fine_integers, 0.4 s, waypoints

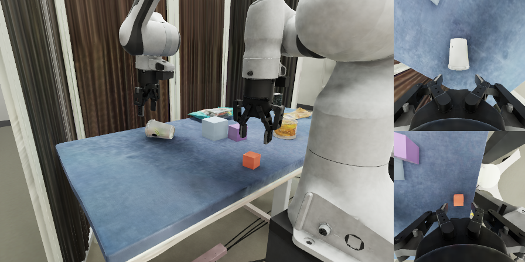R 254 178 90, -1 1 -100, -97 -23 1, 63. L 647 330 98, 7 7 -99, -63 78 1, 85. Camera -152 632 302, 79 -52 -32, -55 -84 0
25373,17775,9016,24669,-19448,-168,6276,64704,33021,9796,-10164,28733,649,8492

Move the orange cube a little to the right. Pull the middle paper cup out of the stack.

25426,18059,8623,24673,-19468,21,6300,64997,33041,9378,-10170,28721,581,8492
